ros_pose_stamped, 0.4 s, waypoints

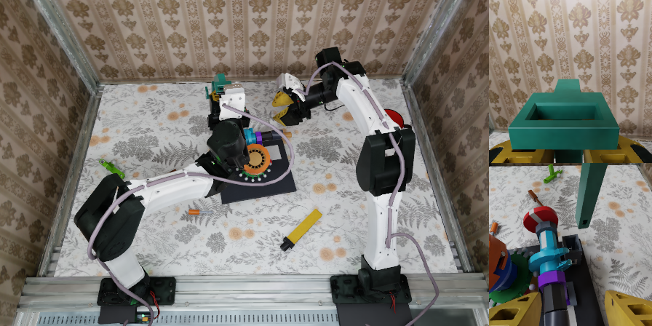R 442 -74 205, 0 86 -51, 100 0 1, 43. L 408 66 322, 98 20 9, 21 -97 -11, 16. Camera -161 0 965, 50 2 -87, 0 -100 -2
right_pose: {position: {x: 0.4425, y: -0.0740, z: 0.2049}, orientation: {x: -0.613, y: -0.617, z: -0.350, w: 0.348}}
right_gripper: {position: 0.0431}
left_pose: {position: {x: 0.4079, y: 0.0665, z: 0.3220}, orientation: {x: -0.673, y: -0.030, z: -0.730, w: 0.113}}
left_gripper: {position: 0.0160}

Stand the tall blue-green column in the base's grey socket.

right_pose: {position: {x: 0.4424, y: -0.0741, z: 0.2051}, orientation: {x: -0.612, y: -0.618, z: -0.351, w: 0.348}}
right_gripper: {position: 0.0436}
left_pose: {position: {x: 0.3910, y: 0.0602, z: 0.3257}, orientation: {x: -0.657, y: -0.057, z: -0.749, w: 0.068}}
left_gripper: {position: 0.0003}
